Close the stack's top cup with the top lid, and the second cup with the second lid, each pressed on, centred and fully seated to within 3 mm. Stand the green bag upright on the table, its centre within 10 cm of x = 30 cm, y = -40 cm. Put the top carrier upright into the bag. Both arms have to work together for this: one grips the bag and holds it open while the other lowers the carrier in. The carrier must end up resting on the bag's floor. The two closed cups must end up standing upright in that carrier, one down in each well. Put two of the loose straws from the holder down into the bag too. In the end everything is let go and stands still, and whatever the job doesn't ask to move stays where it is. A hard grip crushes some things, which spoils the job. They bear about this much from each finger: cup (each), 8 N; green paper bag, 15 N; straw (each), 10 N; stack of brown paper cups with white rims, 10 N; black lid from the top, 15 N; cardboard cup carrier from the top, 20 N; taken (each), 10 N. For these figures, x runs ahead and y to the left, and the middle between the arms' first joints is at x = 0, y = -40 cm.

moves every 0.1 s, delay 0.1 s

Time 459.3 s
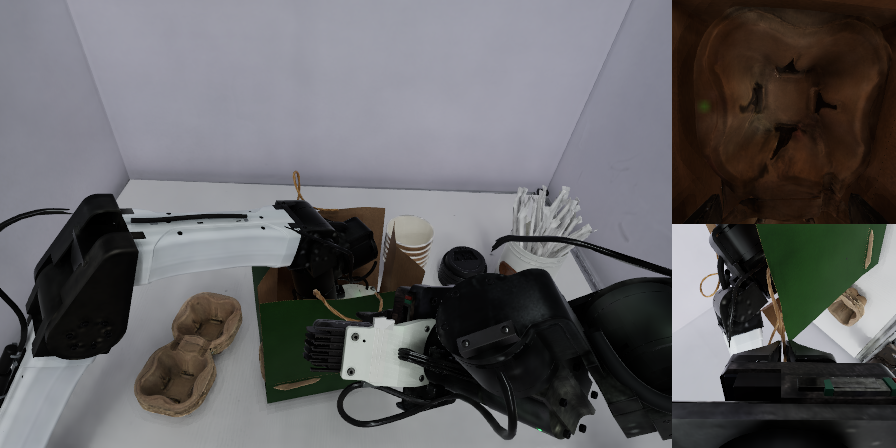C541 R506588316439548563492575434004 L498653349513599499528495404075

L504491501501500497500
L503493500
L502496500
hold
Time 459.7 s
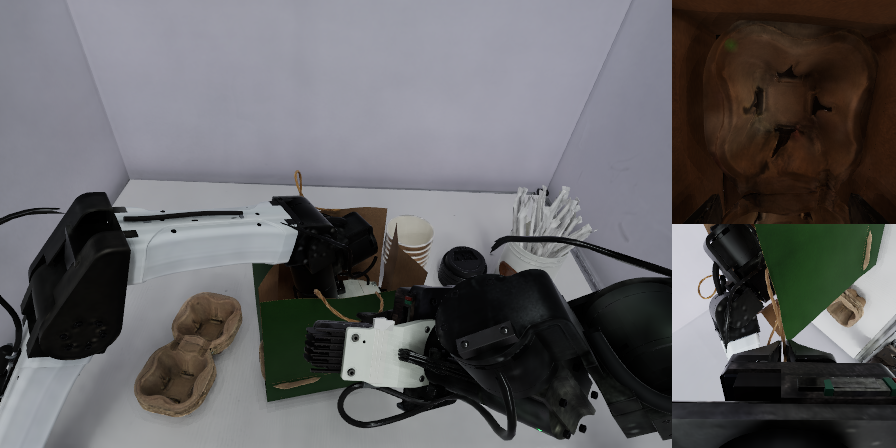C541 R506588316439549563492575434004 L498650349515599500527496404075

hold
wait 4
L500498500
L500494500
L500495500500500500460
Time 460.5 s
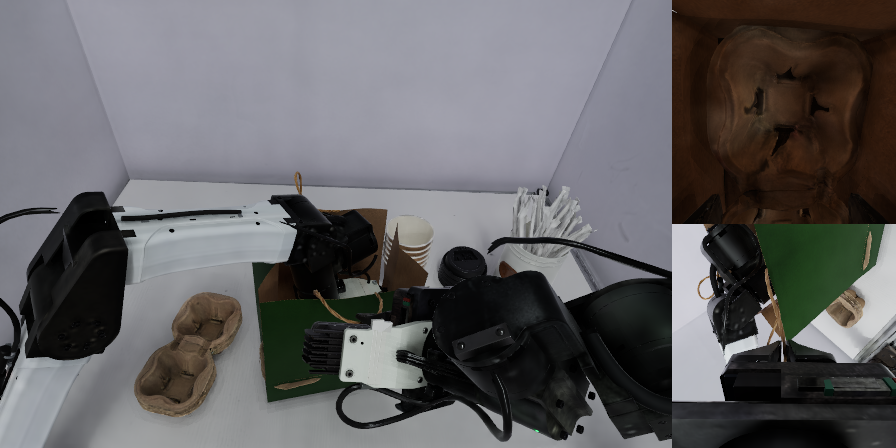C541 R506588316440549563492575434004 L499649349516599500527496404075

L498497499499500501460
L495502498499500502470
R499496500 L494505498499500503495
R499496500 L493506498499500504500
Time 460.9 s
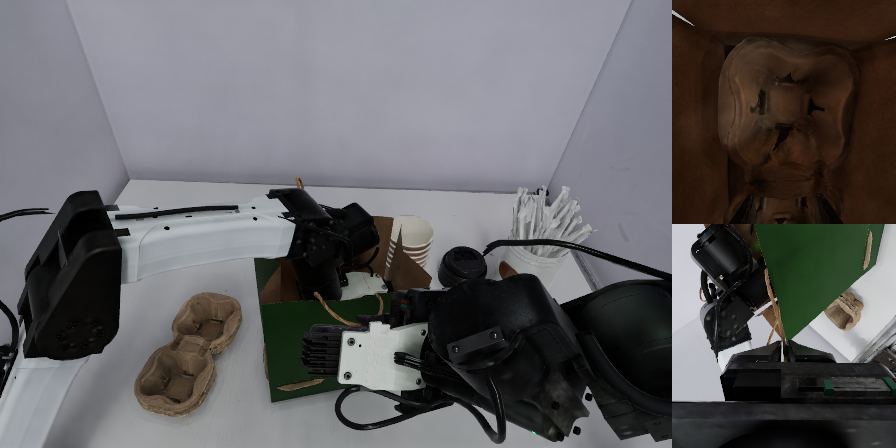C541 R506589316440550563493575434004 L501647349519598501527495404034

R499496500 L493506498499500504500
R499496500 L493506498499500504500
R499496500 L494506499500500503500
R499495502 L496491500502500499500
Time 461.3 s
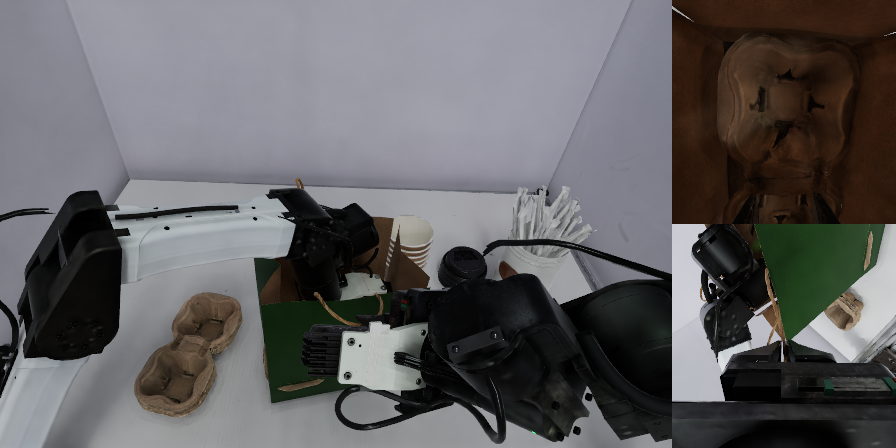C541 R506589316440550563493575434004 L500647349518598500527495404032

R498495505 L498475502504500495500
R498495505 L498472502505501494500
R497495506 L500462502507501490500
R497494508 L501460502508502487500
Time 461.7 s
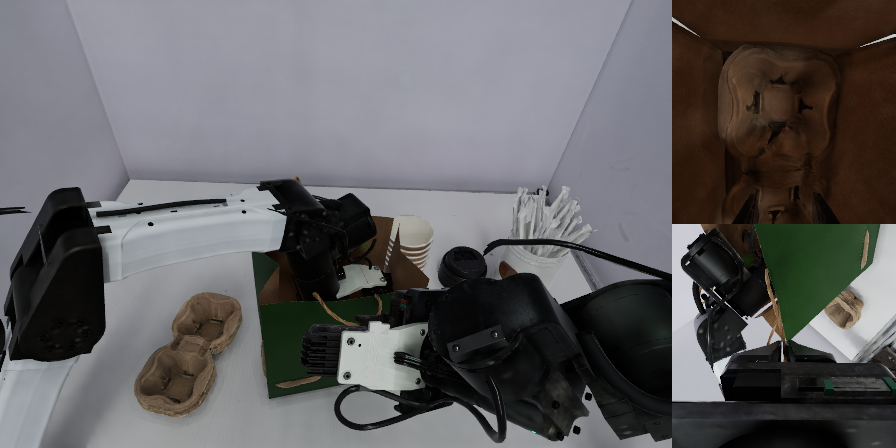C541 R506589316440550562493575434004 L500640349523597503527497404032

R497494509 L502466503507502487500
R497494509 L505464504506502487500
R496494509 L508462505505501488500
R496494509 L507463506504501489500
